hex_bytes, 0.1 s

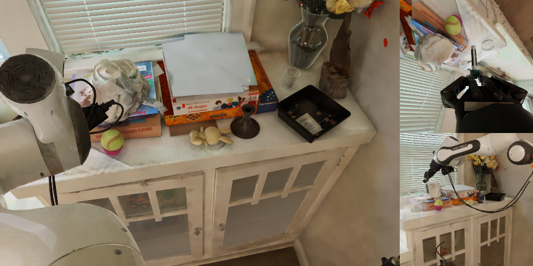R -358 521 489, -39 75 54, -70 14 -70, 19. Camera 757, 0 78 63, 100 0 0

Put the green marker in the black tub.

87877A7D97ED824790FEB
